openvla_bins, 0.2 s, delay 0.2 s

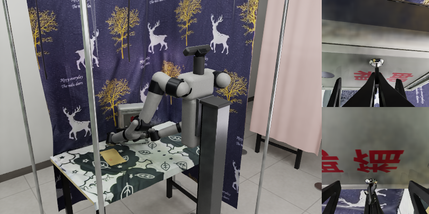R -204 153 1976, -67 -24 70, 1 94 33, 89. L -236 153 1963, 23 -41 88, -15 -91 -39, 4. Camera 959, 0 -94 -34

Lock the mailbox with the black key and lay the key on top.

125 128 131 128 128 128 254 128 128 128 128 128 128 0
